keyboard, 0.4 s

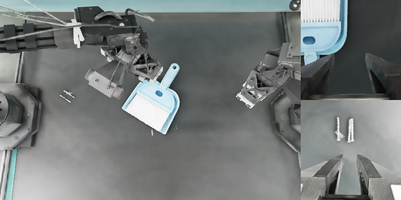R 265 709 226, 0 100 -1, -68 0 -73, 15. L -62 671 263, -6 100 -4, -84 -2 54, 37. Camera 806, -2 96 27, 100 2 0

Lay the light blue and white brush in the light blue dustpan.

R> x1 L> a1 r1
